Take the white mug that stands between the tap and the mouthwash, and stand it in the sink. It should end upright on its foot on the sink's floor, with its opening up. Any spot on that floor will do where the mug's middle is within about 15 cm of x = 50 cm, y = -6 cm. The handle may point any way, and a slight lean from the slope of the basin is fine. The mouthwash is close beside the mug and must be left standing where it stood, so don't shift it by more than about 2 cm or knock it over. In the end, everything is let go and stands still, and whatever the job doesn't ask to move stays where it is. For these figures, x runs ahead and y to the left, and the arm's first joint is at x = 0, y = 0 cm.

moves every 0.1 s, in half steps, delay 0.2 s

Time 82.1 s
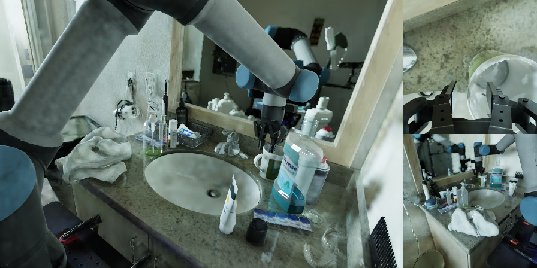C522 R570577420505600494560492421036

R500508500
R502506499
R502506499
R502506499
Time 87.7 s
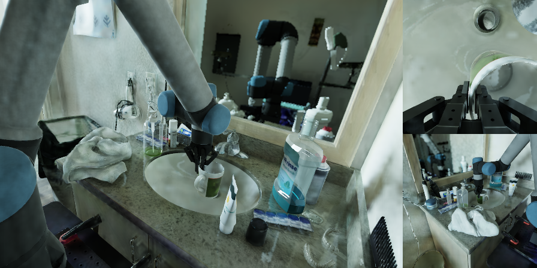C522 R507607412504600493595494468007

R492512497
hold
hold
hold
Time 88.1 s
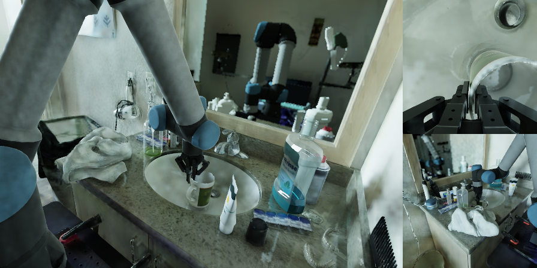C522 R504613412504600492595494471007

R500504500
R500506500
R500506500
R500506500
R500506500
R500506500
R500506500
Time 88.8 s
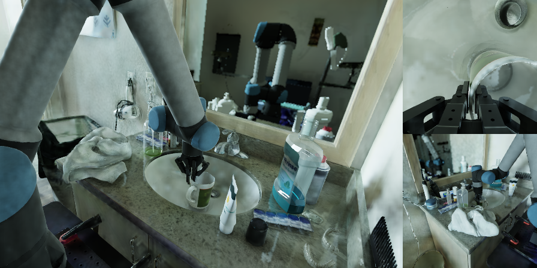C522 R504614412504600492595494471007

R500506500
R500506500
R500506500
R500506500
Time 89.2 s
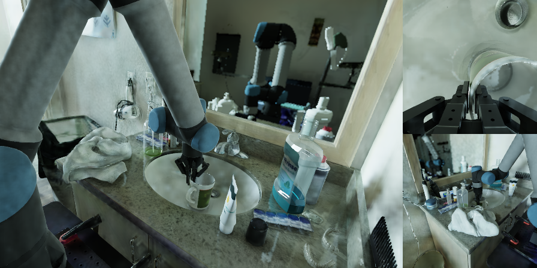C522 R504614412504600492595494471007

R500506500
R500506500
R500500500
hold
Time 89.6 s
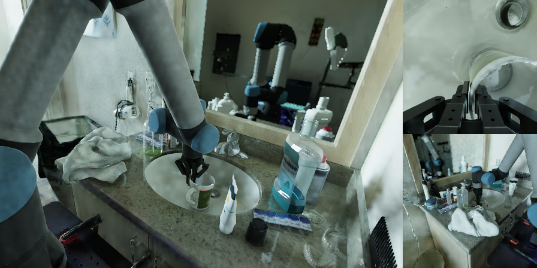C522 R504615412504600492595494471007

hold
hold
R501500502500500500529
R501500502500500500529
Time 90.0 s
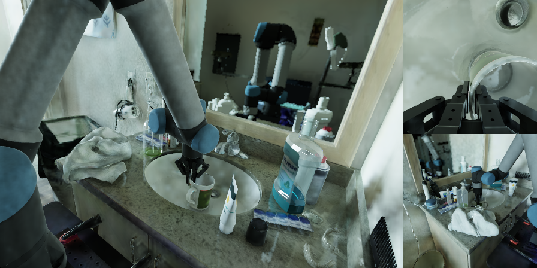C522 R504615412504600492595494471007

R500500500500500500529
R500502500500500500519
R500502500500500500508
hold
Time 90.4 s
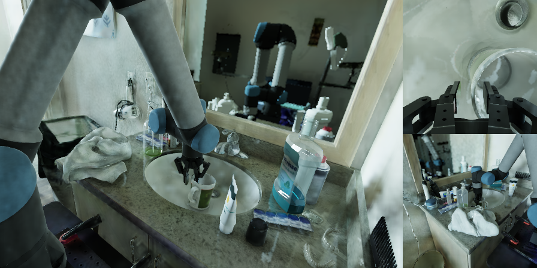C522 R504615412504600492595494471036

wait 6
R500478500
R499456498
R496420495500500500540
R495402493500500500540
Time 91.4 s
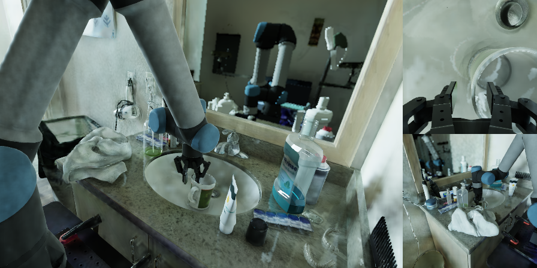C522 R504612412504600492595494471036

R490382487502500499540
R486378482502500499537
R476382473502500499525
R472390469500500500513
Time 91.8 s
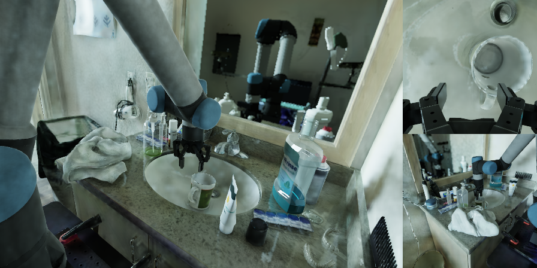C522 R502593410504600493596494471072

R474410470
R478428472
R489462483
R494484492
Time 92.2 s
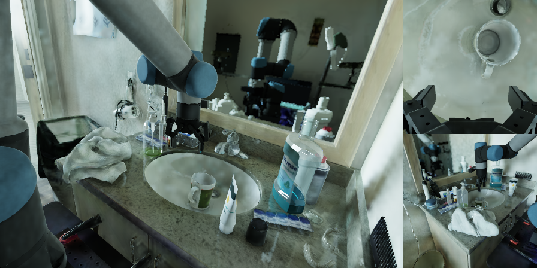C522 R497576405504600492596494471085

hold
hold
hold
hold
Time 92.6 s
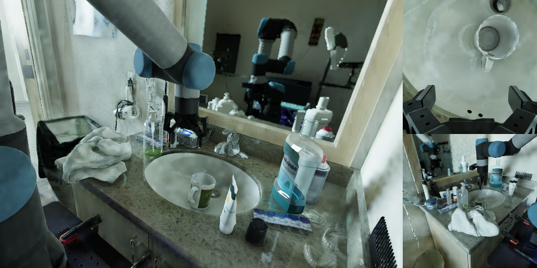C522 R496574404504600493596494471085

hold
hold
hold
hold
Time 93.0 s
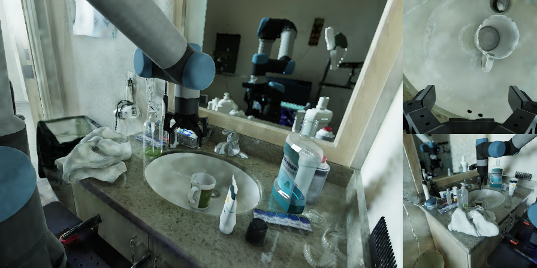C522 R496574404504600493596494471085

hold
hold
hold
hold
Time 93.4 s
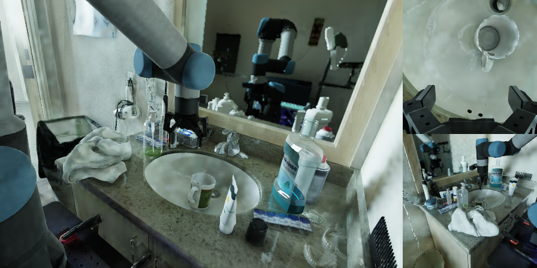C522 R496574404504600493595494471085

hold
hold
hold
hold
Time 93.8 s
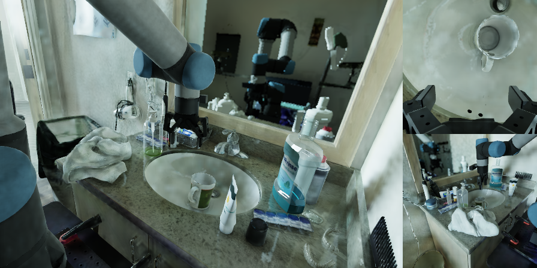C522 R496574404504600493595494471085

done
